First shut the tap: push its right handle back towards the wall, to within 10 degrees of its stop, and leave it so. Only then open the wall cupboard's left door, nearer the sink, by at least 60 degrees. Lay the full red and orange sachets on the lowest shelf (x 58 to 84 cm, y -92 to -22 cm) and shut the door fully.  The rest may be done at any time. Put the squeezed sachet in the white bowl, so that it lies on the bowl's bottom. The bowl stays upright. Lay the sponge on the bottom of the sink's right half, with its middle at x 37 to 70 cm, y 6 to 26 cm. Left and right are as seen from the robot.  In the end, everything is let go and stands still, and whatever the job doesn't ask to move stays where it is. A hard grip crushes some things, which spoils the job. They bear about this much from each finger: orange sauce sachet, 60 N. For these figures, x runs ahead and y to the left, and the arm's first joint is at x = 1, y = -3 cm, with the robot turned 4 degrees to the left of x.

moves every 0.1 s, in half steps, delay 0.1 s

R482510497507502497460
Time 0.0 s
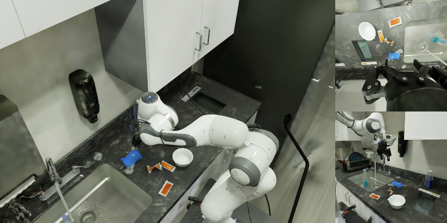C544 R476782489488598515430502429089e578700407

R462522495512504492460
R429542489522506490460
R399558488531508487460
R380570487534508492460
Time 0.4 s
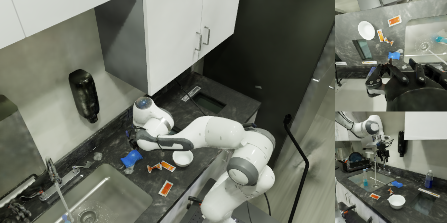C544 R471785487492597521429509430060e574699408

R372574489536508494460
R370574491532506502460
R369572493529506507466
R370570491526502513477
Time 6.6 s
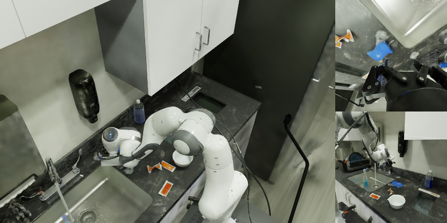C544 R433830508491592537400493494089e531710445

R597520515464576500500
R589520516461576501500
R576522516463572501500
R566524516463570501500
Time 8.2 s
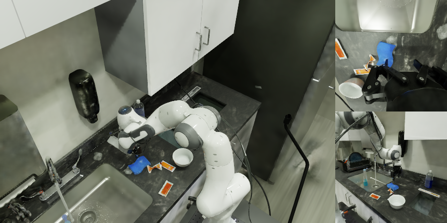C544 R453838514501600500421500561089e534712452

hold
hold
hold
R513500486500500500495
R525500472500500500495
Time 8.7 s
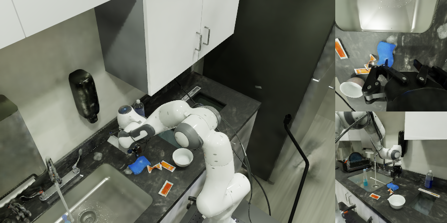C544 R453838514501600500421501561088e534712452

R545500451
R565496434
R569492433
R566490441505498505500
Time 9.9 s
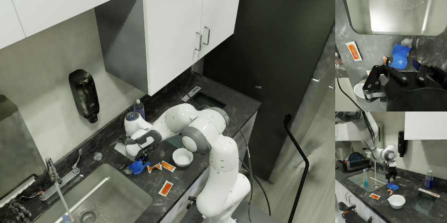C544 R464838502502600499421502561084e541705443

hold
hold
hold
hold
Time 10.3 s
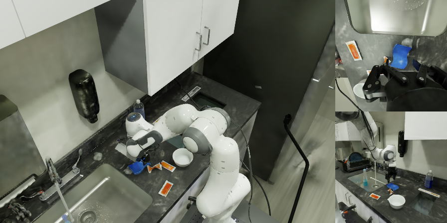C544 R464837502500600500420500560084e541705442

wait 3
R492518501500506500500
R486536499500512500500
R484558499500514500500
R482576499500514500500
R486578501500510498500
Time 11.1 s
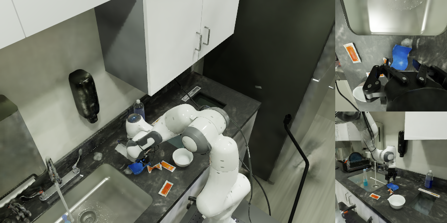C544 R464841501499600500423500563084e540706443

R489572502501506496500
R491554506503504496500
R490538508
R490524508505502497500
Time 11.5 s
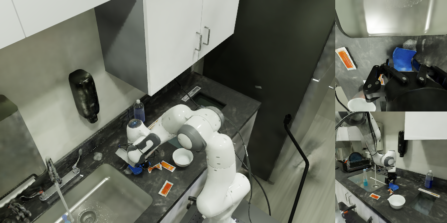C544 R463850500499600498424500565084e537709448

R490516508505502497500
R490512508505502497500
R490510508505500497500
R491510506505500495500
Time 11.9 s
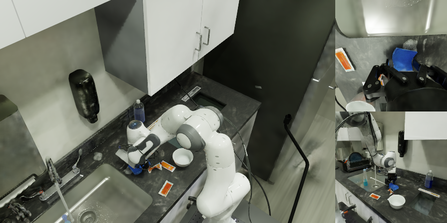C544 R463851501499600498425500566084e536710449

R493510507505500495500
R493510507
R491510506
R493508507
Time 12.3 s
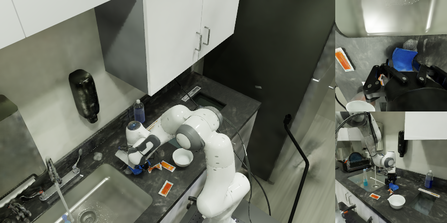C544 R463852501500600500424500565084e535710449

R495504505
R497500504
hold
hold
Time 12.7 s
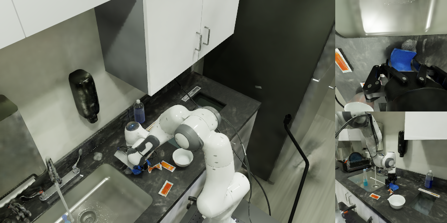C544 R462853502501600501425500566084e534711450

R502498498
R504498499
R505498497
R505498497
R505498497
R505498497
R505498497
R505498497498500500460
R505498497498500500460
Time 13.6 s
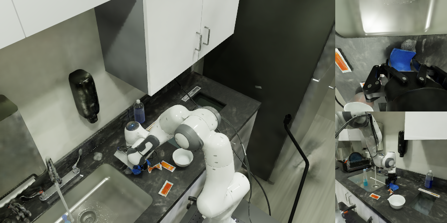C544 R462853502500600501425500566082e534711450

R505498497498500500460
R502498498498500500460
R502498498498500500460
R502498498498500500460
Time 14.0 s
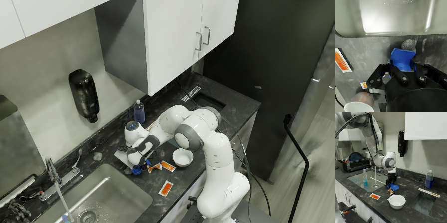C544 R462853502501600501425500566060e534711450

R502498498498500500460
hold
R500476500
R500454500500502500490
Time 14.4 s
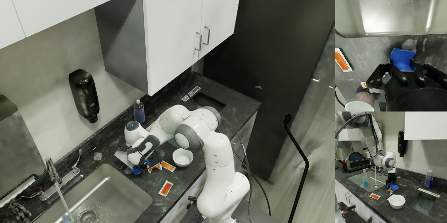C544 R462853501501600500425501566060e535710450

R488422490504500501490
R475394479508498503490
R444406441509494506490
R420428404507492505490
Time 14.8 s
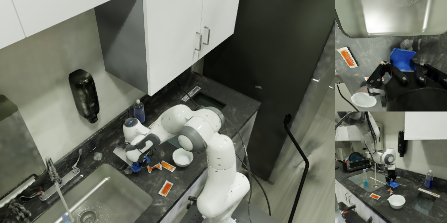C544 R461843501502600502424500565060e537708445

R407470373503490505490
R403504361501490504490
R413540364499490504490
R421566374497492504490
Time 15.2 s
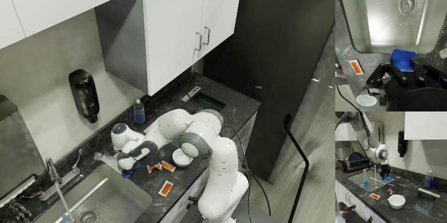C544 R448837482500600504420497560060e536706438

R430598390495494503490
R435622401495494503490
R446644417495496503490
R452658428
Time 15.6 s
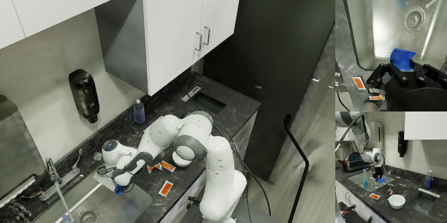C544 R441848464501600501418501557060e528709439

R459666446497500504490
R465672457
R468656476502502502490
R467640490
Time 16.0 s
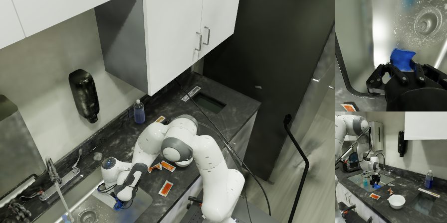C544 R440871454503600498417504556060e516719444

R467608500505502505490
R466582506505500507490
R468552506504500509490
R471530505504500509490
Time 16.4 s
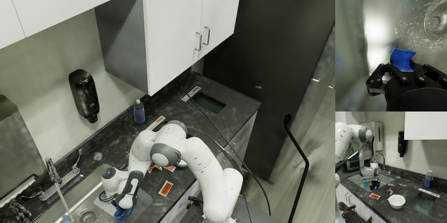C544 R439886453504600498417504556060e506729446

R475518504505500507490
R478512500505500507490
R480510498503500507490
R480512498503500507490
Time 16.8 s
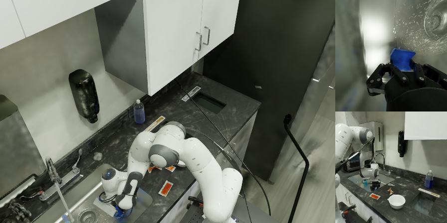C544 R438887453503600499417503556060e505731446

R484512499
R490510500
R494508499
hold
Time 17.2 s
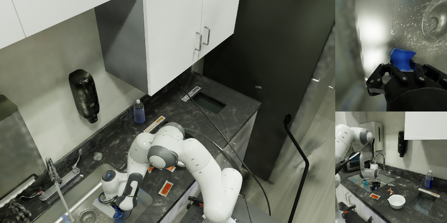C544 R436889453501600500417501556060e504732445

hold
hold
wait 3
R502498500500500500527
R502498500500500500527
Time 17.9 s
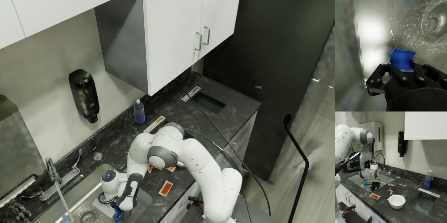C544 R435889453501600500418500557060e503733446

R502498500500500500527
R502498500500500500519
R502474498500500500509
R500448498
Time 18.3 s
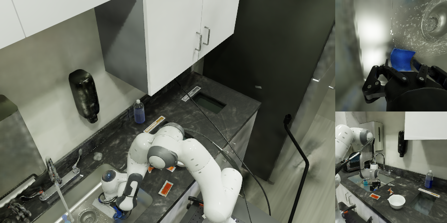C544 R435889453501600500418500557087e504732445

R506400503502502498500
R515358507505504497500
R537328519507512495500
R558312529509518496500
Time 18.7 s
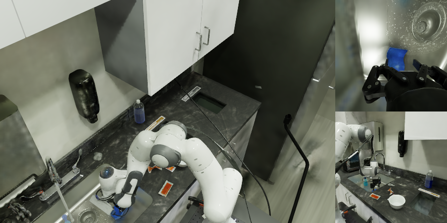C544 R432878455498600503418497557087e508726443

R582316543507526495500
R600326553505532495500
R622354567503538494500
R636378579499542494500
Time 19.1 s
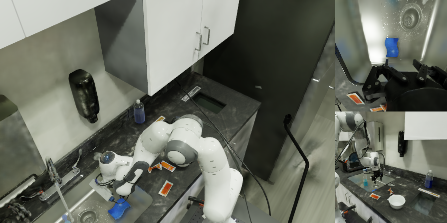C544 R437853464498600509425493566087e523712437

R649410588495544495500
R654434591492546497500
R657454589488546498500
R655466587486546499500
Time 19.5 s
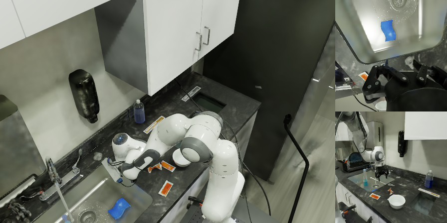C544 R455840481501600510442493581087e538704433

R650474580484544501500
R643478575483540503500
R621482552485534503500
R598484534487526504500
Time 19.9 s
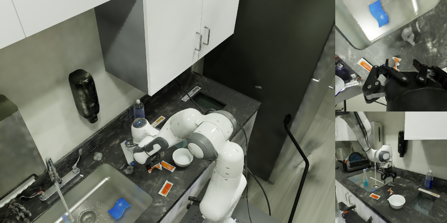C544 R476837499502600505464496593087e546701433

R560486505489516502500
R533488486489506502500
R517490475492502501500
R511492472492500501500
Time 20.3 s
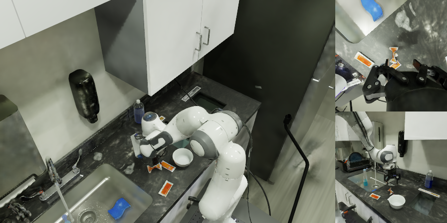C544 R484836504501600504473497596087e549701434

R511492474492498501500
R511492474492498501500
R508490477494498501500
R505492485
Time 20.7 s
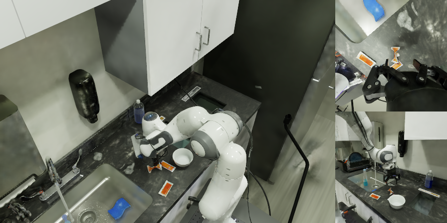C544 R485836503501600501473499596087e550701433

R503494492
hold
hold
R501504504
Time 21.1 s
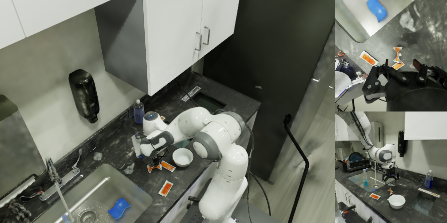C544 R486835501501600500472500596087e551700431

R500504502
R498504502
R498504502
R498504502
R497504504
R497504504
R497504504
R497522504500502500472
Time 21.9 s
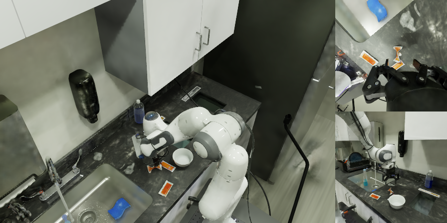C544 R486835501501600500472500596087e551700431

R499538504500502500472
R499560506500504500475
R496576509502504502486
R494578509
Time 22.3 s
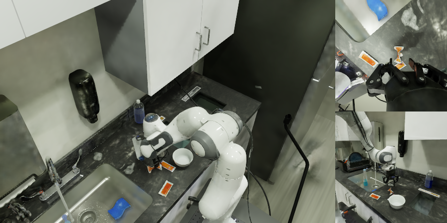C544 R487840500502600499472502596061e549701434

R495572507
R495552507
R495536507
R493518507
